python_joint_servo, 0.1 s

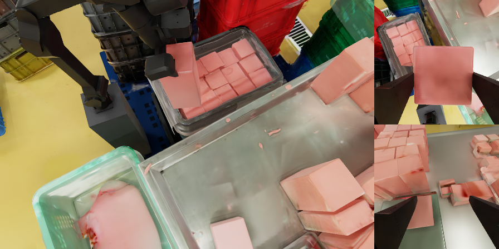R joints -1 73 85 -52 -1 1, 357 -443 270, 76 0 -64, -1 -100 -2, 86. L joints -24 81 104 -89 0 -5, 255 327 256, 37 -17 -91, -32 -95 4, 81. Camera 162 -15 759, 11 31 -94, 93 -36 -1
right.servo_j([-0.011, 1.283, 1.485, -0.899, -0.012, 0.014])
right.gripper.move(0.086)
left.servo_j([-0.417, 1.417, 1.816, -1.551, 0.002, -0.094])
left.gripper.move(0.081)

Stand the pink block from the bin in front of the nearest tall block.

left.servo_j([-0.414, 1.416, 1.815, -1.539, 0.013, -0.090])
left.gripper.move(0.040)
